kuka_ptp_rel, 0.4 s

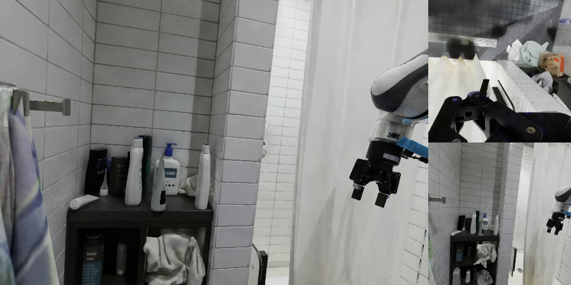R joints -12 -38 -25 -157 -2 117 -17, 285 -152 119, 6 22 -97, 21 95 23, 84. Camera -13 529 289, 84 -53 -7, -52 -85 9

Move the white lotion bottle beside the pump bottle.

PTP_REL {A1 1.78, A2 -1.22, A3 5.66, A4 -1.30, A5 3.70, A6 0.04, A7 9.68}
